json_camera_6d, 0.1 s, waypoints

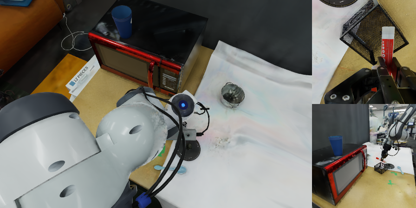R 67 57 909, -3 16 99, -100 -1 -3, 16. Camera 966, 0 -46 -89
{"arm": {"position": [0.067, 0.057, 0.909], "rotation": [-0.007, 0.988, -0.157, -1.000, -0.012, -0.029], "gripper": 0.016}}

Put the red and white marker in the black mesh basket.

{"arm": {"position": [0.074, 0.054, 0.907], "rotation": [0.005, 0.991, -0.135, -1.000, 0.003, -0.010], "gripper": 0.000}}
